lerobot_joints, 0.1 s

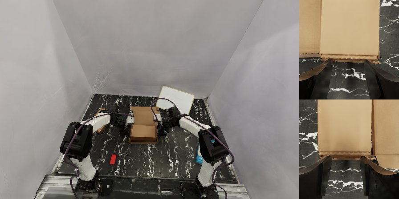R joints 22 107 71 -29 -47 -57, 336 -61 84, -1 78 -62, 100 0 0, 55. L joints -10 103 66 -38 49 70, 331 140 79, 3 -77 -64, -100 -5 0, 54. Camera -104 6 887, 68 0 -73, 3 -100 3
{"right_j1.pos": 21.5, "right_j2.pos": 107.3, "right_j3.pos": 70.7, "right_j4.pos": -28.5, "right_j5.pos": -47.2, "right_j6.pos": -56.8, "right_grip.pos": 62, "left_j1.pos": -9.9, "left_j2.pos": 103.3, "left_j3.pos": 66.1, "left_j4.pos": -38.2, "left_j5.pos": 48.7, "left_j6.pos": 70.2, "left_grip.pos": 61}

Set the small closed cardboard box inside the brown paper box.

{"right_j1.pos": 21.9, "right_j2.pos": 108.0, "right_j3.pos": 68.6, "right_j4.pos": -24.9, "right_j5.pos": -48.5, "right_j6.pos": -55.8, "right_grip.pos": 62, "left_j1.pos": -10.5, "left_j2.pos": 103.9, "left_j3.pos": 63.7, "left_j4.pos": -35.2, "left_j5.pos": 51.8, "left_j6.pos": 69.5, "left_grip.pos": 62}
